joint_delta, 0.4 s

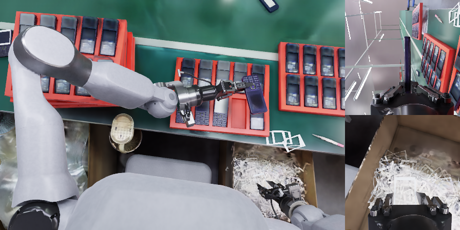R joints -59 -2 -54 103 69 13 4, 149 -427 -181, 35 20 -92, 35 -94 -7, 47. L joints 143 75 -76 -106 -9 14 -41, 440 -240 202, 34 -94 -6, -2 6 -100, 11. Camera 119 -29 942, 25 3 -97, 13 -99 0

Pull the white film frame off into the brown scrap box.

R497540498456496504499493 L500500500500500500500489
